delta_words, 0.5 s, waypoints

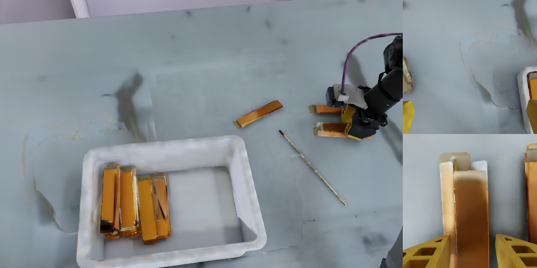R 350 690 539, -37 93 2, 9 1 100, 33. L -357 398 381, 0 88 47, 100 0 0, 93. Camera 703, 1 80 60, 100 -1 0

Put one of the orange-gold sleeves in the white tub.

R left 6 up 20 near 1 tipaway 1 cw 1 tipright 1 close 33 L right 0
